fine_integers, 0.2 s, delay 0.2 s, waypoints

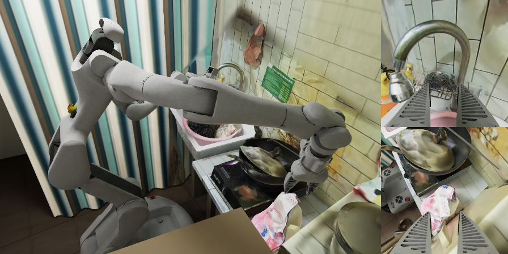R 500 -535 305, 13 23 -97, 87 -50 0, 65. L 680 306 290, 84 36 -41, 39 -92 -1, 64. Base. Camera -94 -1000 1021, 32 76 -56, 92 -38 0
49997,-53540,30514,-25843,-15001,-3410,6475,68045,30604,29046,-24150,-4911,-15626,6430,0,0,0

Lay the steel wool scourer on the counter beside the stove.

50066,-53550,30530,-25920,-15045,-3455,6634,68508,30712,28996,-24185,-4930,-15671,6367,-9,0,5
